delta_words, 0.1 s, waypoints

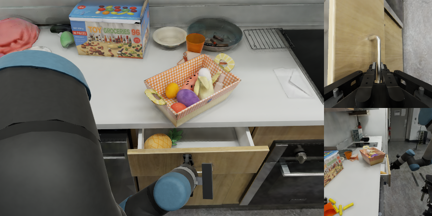R 97 737 386, 27 77 58, 2 59 -80, 8. Camera 822, 0 74 67, 100 0 0

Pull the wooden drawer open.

R up 3 near 29 tipnear 1 tipright 1 close 8
